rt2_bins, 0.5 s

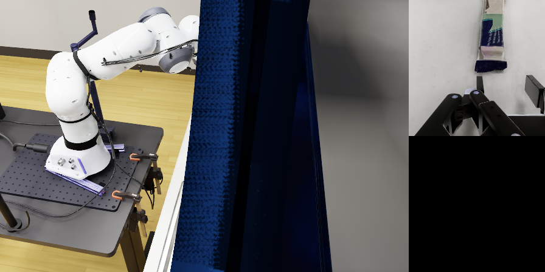R 433 355 214, 4 -71 -70, -100 -6 1, 54. Camera 572 -828 1223, -13 73 -68, 98 18 0

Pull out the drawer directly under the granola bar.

0 127 129 128 129 128 127 97
